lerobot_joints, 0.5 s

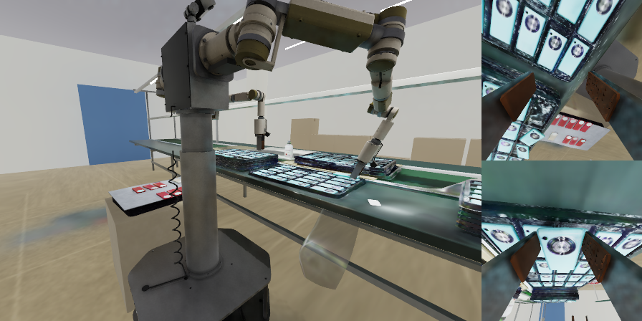R joints -16 53 -49 -71 -75 -92, 593 -443 58, -7 36 -93, -99 -14 2, 54. L joints 10 87 -84 -81 88 -21, 432 31 161, 0 -1 -100, -87 -49 0, 67. Camera -371 -762 283, 62 76 -18, 78 -63 0
{"right_j1.pos": -16.2, "right_j2.pos": 52.5, "right_j3.pos": -48.6, "right_j4.pos": -71.0, "right_j5.pos": -75.0, "right_j6.pos": -92.4, "right_grip.pos": 64, "left_j1.pos": 9.6, "left_j2.pos": 86.9, "left_j3.pos": -84.4, "left_j4.pos": -80.6, "left_j5.pos": 88.2, "left_j6.pos": -21.0, "left_grip.pos": 79}

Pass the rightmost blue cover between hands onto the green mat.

{"right_j1.pos": -18.3, "right_j2.pos": 42.9, "right_j3.pos": -38.5, "right_j4.pos": -67.1, "right_j5.pos": -75.7, "right_j6.pos": -104.5, "right_grip.pos": 51, "left_j1.pos": 9.6, "left_j2.pos": 86.9, "left_j3.pos": -84.4, "left_j4.pos": -80.6, "left_j5.pos": 88.2, "left_j6.pos": -21.0, "left_grip.pos": 78}
